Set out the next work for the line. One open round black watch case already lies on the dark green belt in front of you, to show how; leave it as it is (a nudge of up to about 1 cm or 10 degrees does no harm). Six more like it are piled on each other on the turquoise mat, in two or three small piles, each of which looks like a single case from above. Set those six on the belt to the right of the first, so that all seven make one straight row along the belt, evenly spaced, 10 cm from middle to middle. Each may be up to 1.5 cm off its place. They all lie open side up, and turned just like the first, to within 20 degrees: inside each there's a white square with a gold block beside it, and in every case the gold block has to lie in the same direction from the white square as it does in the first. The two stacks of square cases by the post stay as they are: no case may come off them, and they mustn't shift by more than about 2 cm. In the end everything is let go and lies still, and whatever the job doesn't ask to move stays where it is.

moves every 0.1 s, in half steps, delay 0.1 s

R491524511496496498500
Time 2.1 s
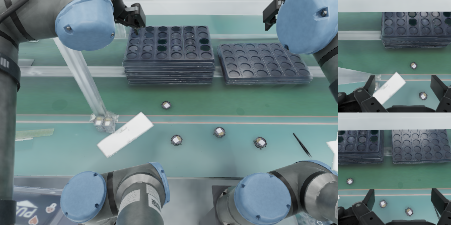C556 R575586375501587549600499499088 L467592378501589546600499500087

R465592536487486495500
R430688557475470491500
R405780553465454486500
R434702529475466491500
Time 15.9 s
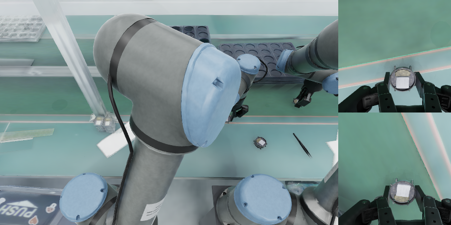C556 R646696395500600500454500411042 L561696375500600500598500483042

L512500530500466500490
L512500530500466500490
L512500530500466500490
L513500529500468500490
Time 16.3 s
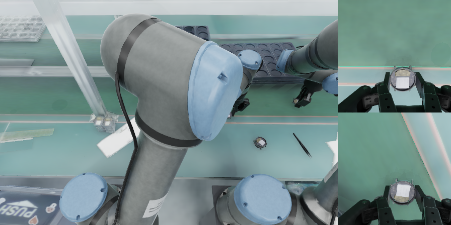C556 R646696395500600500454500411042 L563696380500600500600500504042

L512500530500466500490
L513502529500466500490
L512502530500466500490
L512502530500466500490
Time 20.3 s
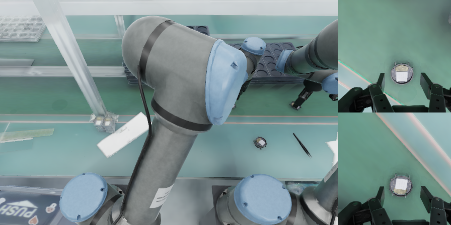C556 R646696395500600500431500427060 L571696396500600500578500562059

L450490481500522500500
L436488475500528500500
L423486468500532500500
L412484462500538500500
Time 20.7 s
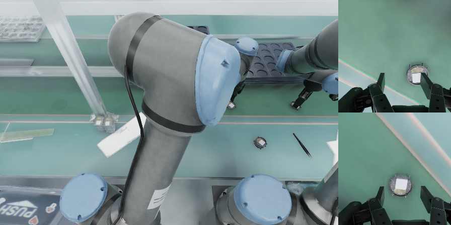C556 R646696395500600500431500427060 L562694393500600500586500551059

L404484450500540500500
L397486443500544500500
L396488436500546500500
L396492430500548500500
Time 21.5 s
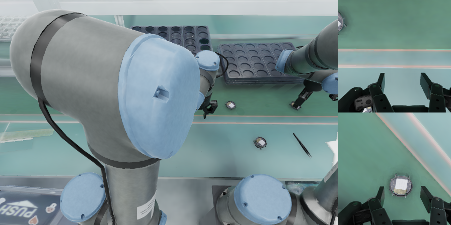C556 R646696395500600500431500427060 L527690370500600500600500497059

L422508422500542500500
L433512426499538501500
L444510434499532501500
L455510443500526500500
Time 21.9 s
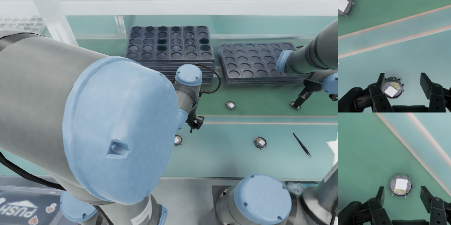C556 R646696395500600500431500427060 L514691358500600500597500475059

L467508459500518500500
L481508474500512500500
L492504488
L496502496
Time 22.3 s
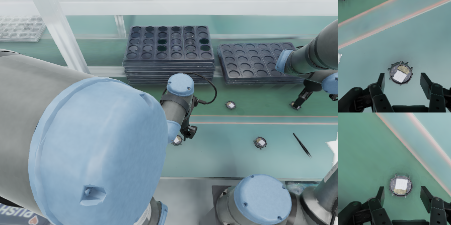C556 R646696395500600500431500427060 L508692350500600500593500462059

hold
L497502497
L497502497
L497502497
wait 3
R489498497
R458488484
R413478463
R376468438
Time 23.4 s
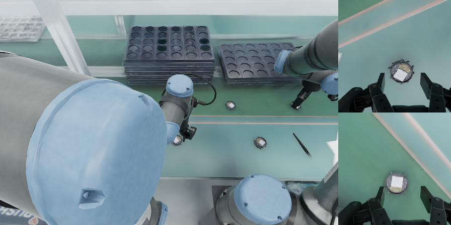C556 R642695393500600500431500427060 L507692350500600500592500461059

R353468413
R345474390
R350486372
R365498361
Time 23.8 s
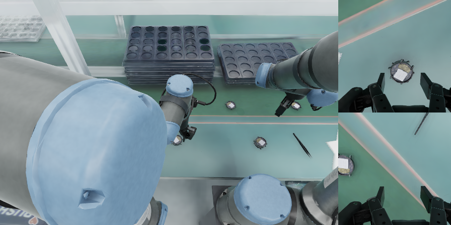C556 R616690377500600500431500427060 L507692350500600500592500461059

R387510362
R411516375
R438520399
R464514435
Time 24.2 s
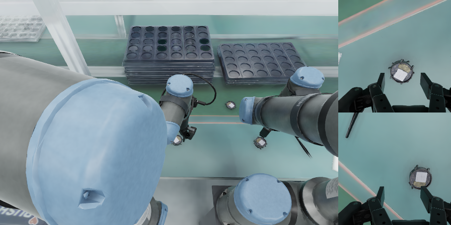C556 R597691354500600500431500427060 L507692350500600500592500461059

R485508470
R496502493
hold
hold
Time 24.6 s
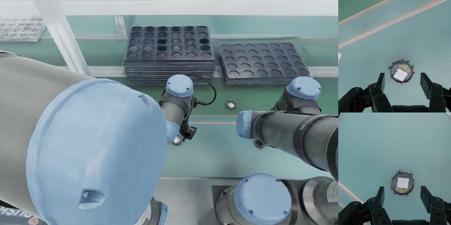C556 R594692348500600500431500427060 L507692350500600500592500461059

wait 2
R501510499 L500510500500510500500
R500518497 L500518500500518500500
R502520496 L500518500500520500500
R500518497 L500516500500518500500
R501516499 L501516501500518500500
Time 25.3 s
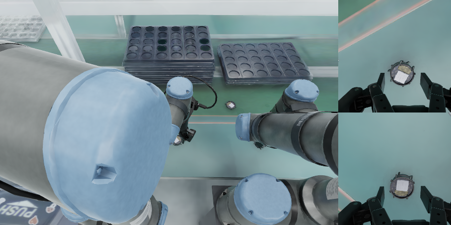C556 R594695347500600500431500427060 L507695349500600500588500453059

R499518499 L503518500500520500500
R500512500 L503512500500512500500
R500510500 L501510499500518500500
R501510499 L500508500500524500500
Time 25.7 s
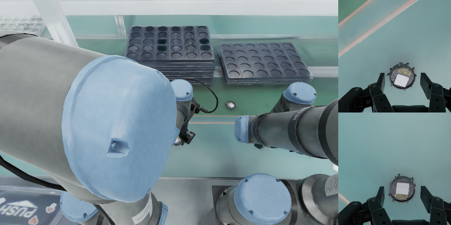C556 R593698347500600500431500427060 L507698350500600500583500445059

R501508499 L500508500500520500500
R501506499 L500504500500508500500
R500502500500498500465 L501502501500500500465
R500500500500498500465 L501500501501500499465
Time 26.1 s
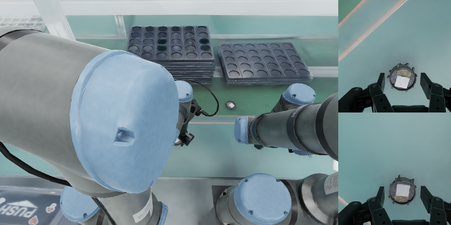C556 R594699347500600500431500427059 L507699349500600500577500437059

R500500500500500500467 L501498501501500499466
R500498500500500500483 L501498501501500499481
R500498500500500500483 L500496500500500500482
R500496500500500500483 L500496500500500500482
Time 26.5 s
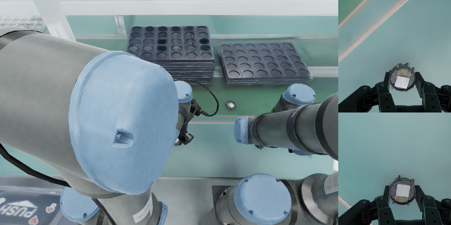C556 R594699347500600500432500427042 L507699350500600500577500437042

R500490500 L500488500500500500482
R500484503 L501482501
R500474503 L501472501
R500470503 L500468503
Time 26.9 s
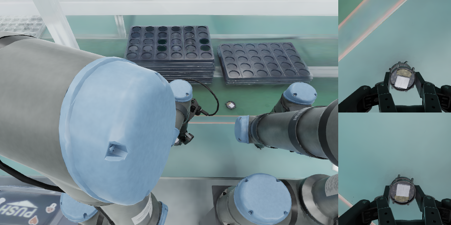C556 R594697347500600500432500427042 L507697349500600500577500437042

R500478500 L501476504
R500490500 L501488504
hold
hold
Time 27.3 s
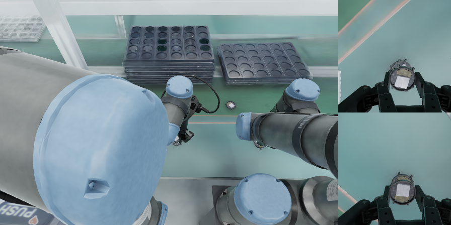C556 R594694347500600500432500427042 L507694349500600500577500437042

hold
R500500508 L504500507500490500490
R501500516 L505500514500478500490
R502502526 L508502523500470500490
R502502531 L508502529500470500490
R502502534 L507502531500470500490
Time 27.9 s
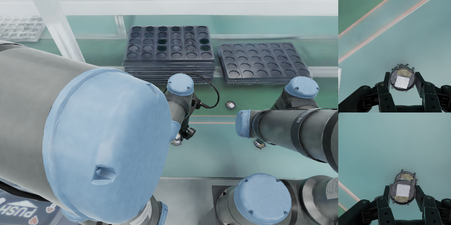C556 R594694350500600500432500427042 L508693352500600500585500447042

R502500534 L509502533500470500490
R503500533 L509502530500470500490
R502500534 L509502530500470500490
R502502534 L507502531499470501490
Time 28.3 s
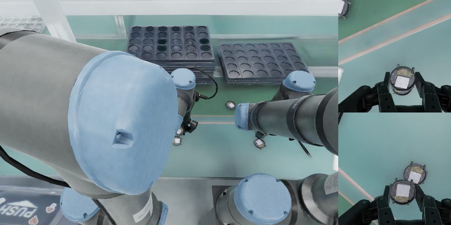C556 R594694356500600500432500427042 L510694358500600500593500464042

R502502534 L507504531499470501490
R502502534 L507504531500470500490
R502500534 L508502529500470500490
R502502534 L509502533500470500490
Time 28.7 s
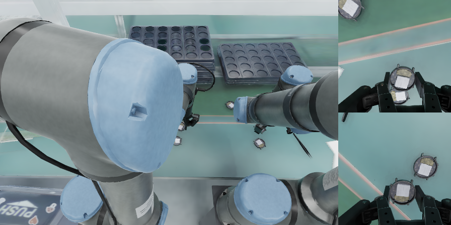C556 R594694361500600500432500427042 L512694363500600500598500482042

R502502534 L509502533500468500490
R502502531 L507504531500468500490
R502500534 L507502531500470500490
R502502531 L509502530500470500490
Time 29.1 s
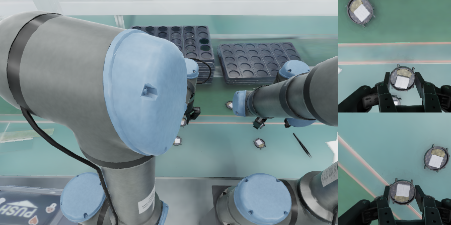C556 R595695367500600500432500427042 L513694369500600500600500501042

R503502533 L509502530500470500490
R502502531 L509502530500468500490
R502502534 L507502531500470500490
R500502533 L507504531500470500490
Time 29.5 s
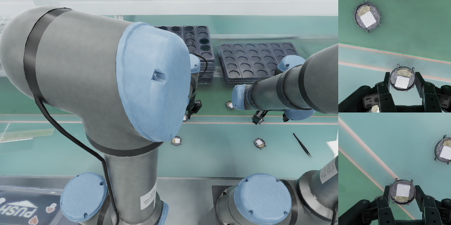C556 R595695373500600500432500427042 L515694374500600500598500520042

R500502533500502500490 L507504531500470500490
R502502531 L507504531499470501490
R502502531 L507502531499470501490
R502502534 L507502531500470500490
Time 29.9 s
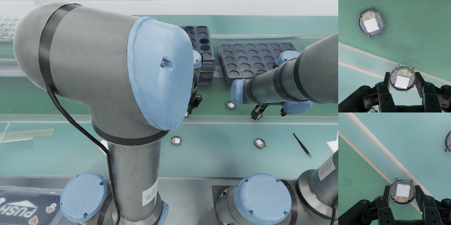C556 R595695379500600500431500428042 L517695380500600500593500538042

R503502533 L509502530500470500490
R502502534 L509504530500470500490
R502502531 L509504530499470499490
R500502533 L509504530500470500490
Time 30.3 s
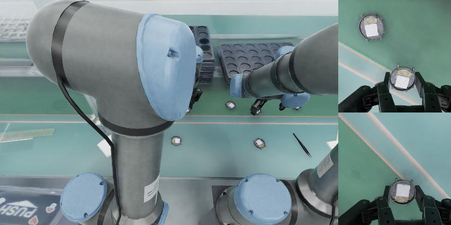C556 R596695385500600500431500428042 L518695386500600500584500554042

R502504531 L507502531500470500490
R500504533 L507504531500470500490
R502504531 L508504529500470500490
R501502521 L505504520500480500490
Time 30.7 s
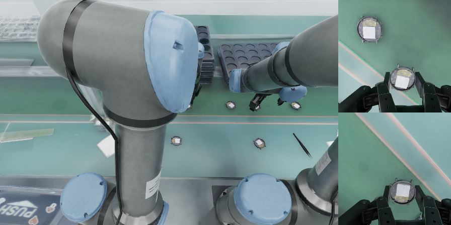C556 R596696390500600500431500428042 L520695391500600500572500569042

R501508518 L505508517499482501490
R501512516 L505512514499482501490
R501512518 L505512517500480500490
R501512513 L504514510500490500490
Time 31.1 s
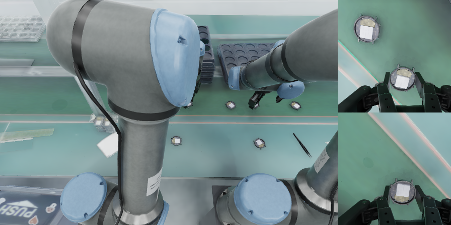C556 R596697394500600500431500428042 L521696395500600500563500578042

R501514510 L501518507
R501518507 L501520504
R500514506 L501514504
R500512503 L500512503
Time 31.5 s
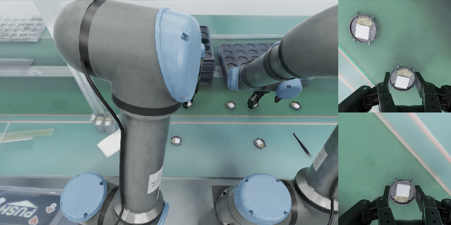C556 R596699395500600500431500428042 L521699396500600500561500579042

R500510503 L500512503
R501510501500502500518 L500510500500500500517
R500508500499502501518 L499508499500500500517
R500502500500500500518 L499504499500500500517
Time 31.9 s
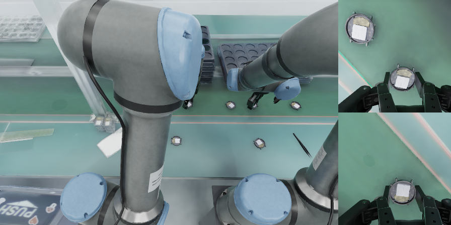C556 R596701395500600500431500428046 L521701396500600500561500579045

R500498500500500500510 L499502499500500500511
R500490500 L499492499
R500484500 L499486499
R500474500 L500474500
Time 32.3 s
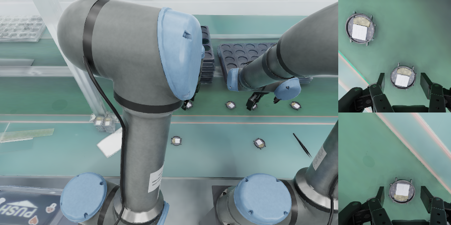C556 R596701395500600500430500428060 L521701396500600500561500579059

R500468503 L501468501
R500476503 L501474501
R500488503 L501488501
hold
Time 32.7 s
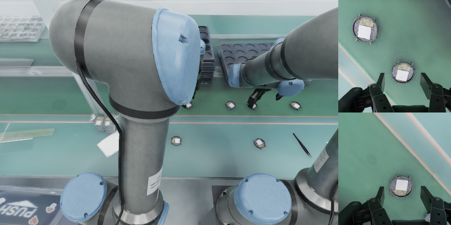C556 R596696395500600500430500428060 L521696396500600500561500579059

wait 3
R498496480500504500500
R495488425500512500500
R491482353500524500500
R487484299500534500500
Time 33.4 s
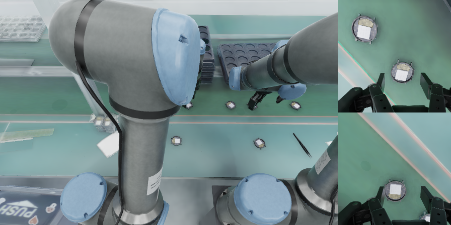C556 R596695388500600500427500431060 L521696396500600500561500579059

R486498283500536500500
R490510304500532500500
R493514364501522501500
R498508436501512501500
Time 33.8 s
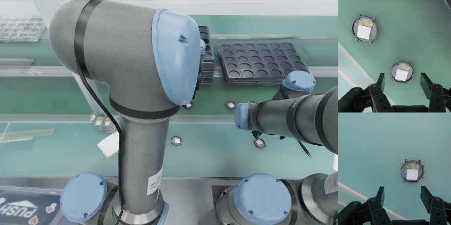C556 R594695352500600500415500448060 L521696396500600500561500579059

R499504484
hold
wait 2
L494496479500494500500
L480492429500478500500
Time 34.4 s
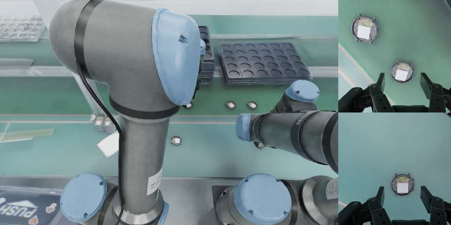C556 R594695347500600500413500451060 L521696396500600500561500579059

L461486359500458500500
L446488307500444500500
L438496290500440500500
L443506310500446500500
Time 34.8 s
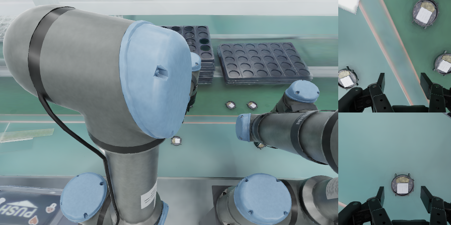C556 R594695347500600500413500451060 L514694371500600500538500592059

L459508368500462500500
L481506436500482500500
L493502484
hold
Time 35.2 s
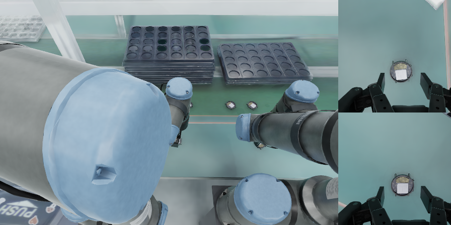C556 R594695347500600500413500451060 L508695350500600500518500598059

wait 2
R499508499 L499510499499496499500
R497516497 L497518497499492499500
R497518497 L499520499500492500500
R499518499 L499518499500492500500
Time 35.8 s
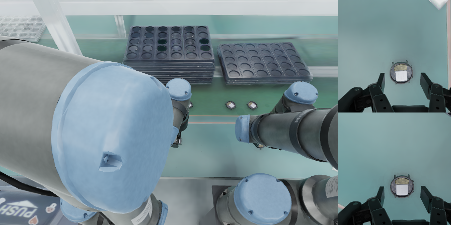C556 R593697347500600500413500451060 L507697350500600500515500599059

R500516500 L499516499500492500500
R500518500 L499518499500492500500
R500512500 L499514499
R500510500 L499512499499494501500
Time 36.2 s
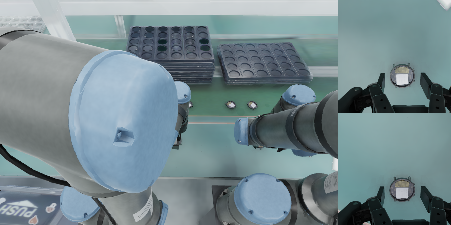C556 R593700347500600500413500451060 L507700350500600500511500599059

R500508500 L499510499499490501500
R500508500 L500508500500490500500
R500506500 L501506501
R500502500499498499465 L500504500500500500465
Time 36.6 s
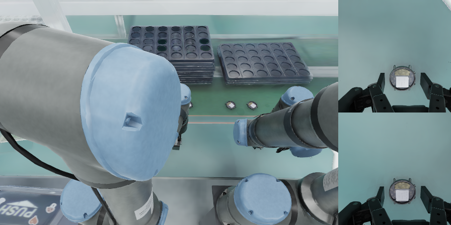C556 R593701347500600500413500451060 L507701350500600500506500600059

R500500500499498499465 L499502499499500501465
R501498499500498500467 L499500499499500501466
R501496501501500501482 L500498500500500500481
R501496501500500500483 L500496500500500500482
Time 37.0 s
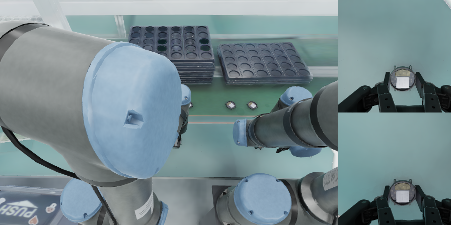C556 R593702346500600500413500450043 L507701349500600500506500600042

R500498500499500499483 L500496500500500500482
R500492500 L500492500500500500482
R500484500 L501486501
R500474500 L501474501
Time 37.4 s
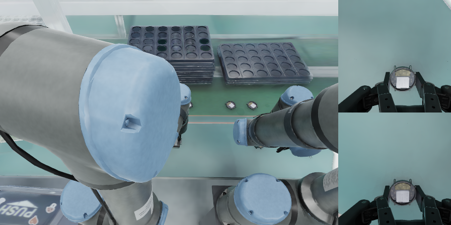C556 R593701347500600500413500450043 L507701349500600500506500600042

R500470500 L500468500
R500478500 L500478500
R500490500 L500490500
hold
